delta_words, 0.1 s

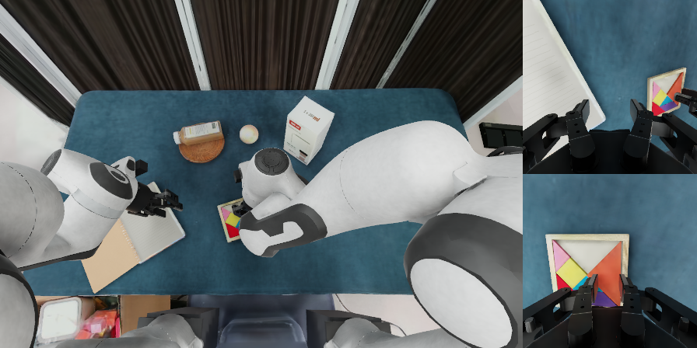R -25 823 229, -14 99 -5, 94 15 32, 29. L -260 780 224, 44 90 -2, 89 -43 19, 54. Camera 856, 0 92 40, 100 0 0

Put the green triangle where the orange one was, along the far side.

R right 2 up 16 cw 1 open 4 L right 0 open 1
